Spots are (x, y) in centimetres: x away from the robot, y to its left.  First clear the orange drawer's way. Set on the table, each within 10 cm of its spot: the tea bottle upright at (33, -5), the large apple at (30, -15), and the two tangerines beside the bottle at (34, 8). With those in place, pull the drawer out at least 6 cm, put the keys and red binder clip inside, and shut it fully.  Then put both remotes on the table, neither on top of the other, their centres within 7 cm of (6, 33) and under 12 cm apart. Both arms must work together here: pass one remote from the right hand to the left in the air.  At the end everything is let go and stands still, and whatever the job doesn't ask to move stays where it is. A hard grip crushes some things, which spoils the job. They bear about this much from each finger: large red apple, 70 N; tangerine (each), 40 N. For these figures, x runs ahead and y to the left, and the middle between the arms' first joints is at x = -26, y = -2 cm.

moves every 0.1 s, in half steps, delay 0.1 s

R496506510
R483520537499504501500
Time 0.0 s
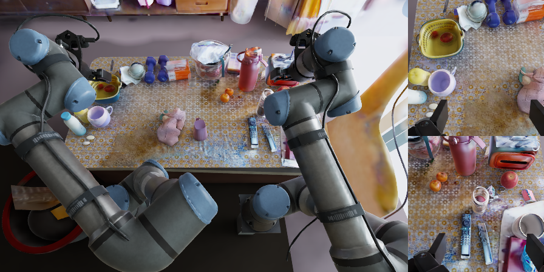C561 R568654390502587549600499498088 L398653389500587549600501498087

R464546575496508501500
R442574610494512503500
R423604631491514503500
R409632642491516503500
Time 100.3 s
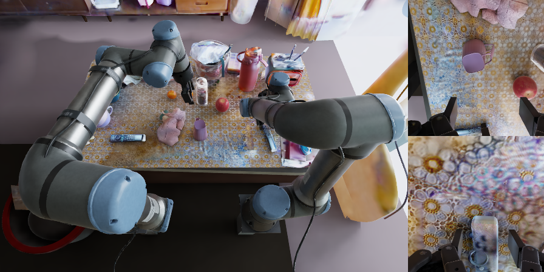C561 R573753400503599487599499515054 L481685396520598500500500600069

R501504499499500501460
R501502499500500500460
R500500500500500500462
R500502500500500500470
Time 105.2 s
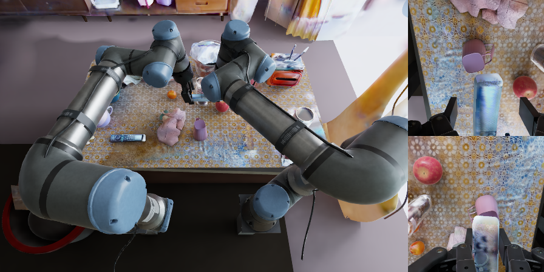C561 R506686396486599501499500400030 L481685396520598500500500600061

L500500500500500500460
L500500500500500500463
L500500500500500500470
L500500500500500500471
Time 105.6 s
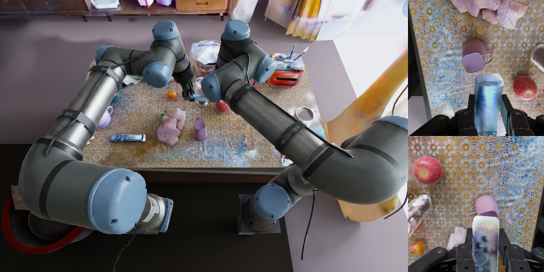C561 R506686396486599501499500400030 L481685396520598500500500600029

L500500500500500500471
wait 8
R500500500500500500524
R500500500499500499524
R500500500499500499524
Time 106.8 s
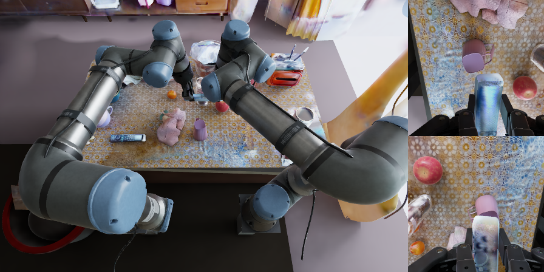C561 R506686396486599501499501400033 L481685396520598500500500600029

R501502499499500499517
R501502499500500500505
hold
R500480500
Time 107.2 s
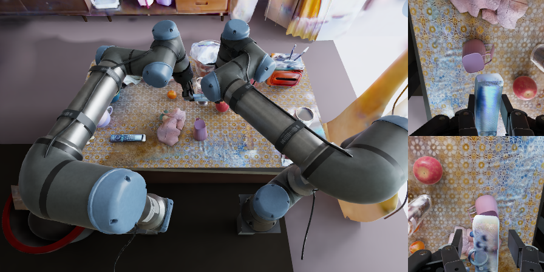C561 R506685396486599500499500400054 L481685396520598500500500600029

R500460500
R525430500
R550418499
R575416500
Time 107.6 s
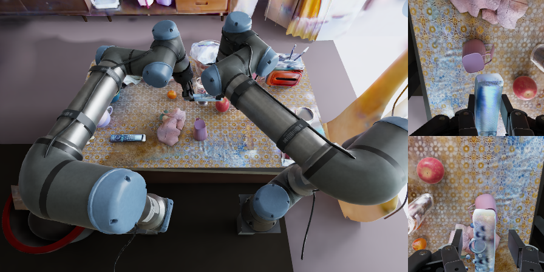C561 R509677396487599500499500400054 L481685396520598500500500600029

R581424500
R568444501
R551458501
R523480500
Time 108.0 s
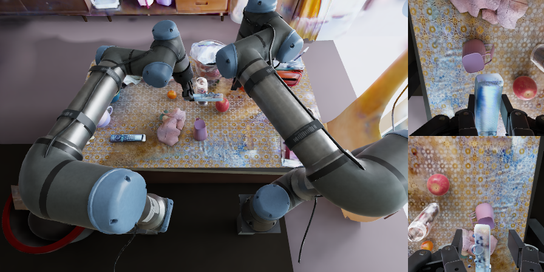C561 R522665396487599500499500400054 L481685396520598500500500600029

R511490500
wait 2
L491506503
L464520512
L426540525
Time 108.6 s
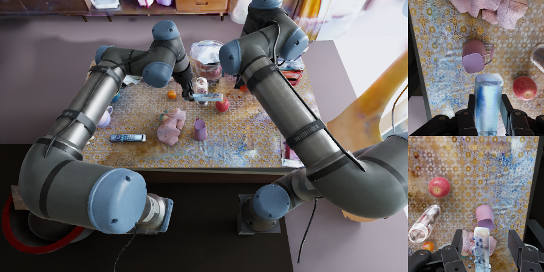C561 R524663396486599500499500400054 L480686396520598500500500600029

L386560533500500503490
L353578532
L324592523501500504490
L305602506
